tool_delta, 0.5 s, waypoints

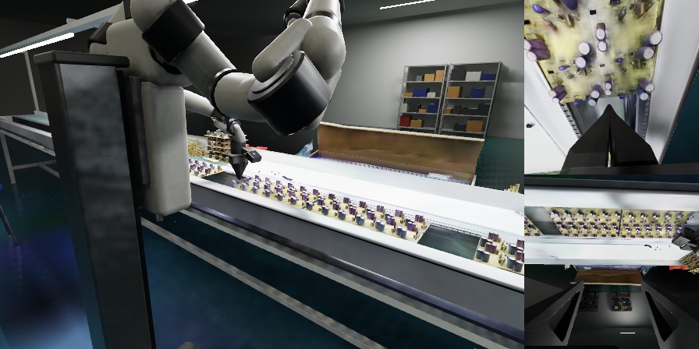R 120 22 749, 34 84 42, -78 0 63, 89. L -85 316 1067, 1 100 0, -75 1 -66, 0. Camera 334, 0 28 96, 100 0 0

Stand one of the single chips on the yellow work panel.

L496426437499500515514
